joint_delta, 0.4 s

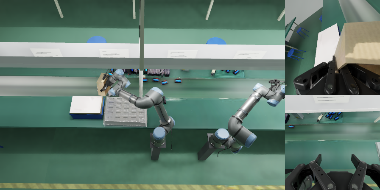R joints -133 -78 -84 -88 109 -40, 307 -655 510, 46 1 -89, 0 -100 -1, 87. L joints -40 -118 -84 -42 132 -16, 441 899 269, -30 68 -67, 89 -6 -45, 7. Camera -759 472 2286, 50 0 -87, 1 -100 1

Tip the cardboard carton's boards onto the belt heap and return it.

L511518535354441461499
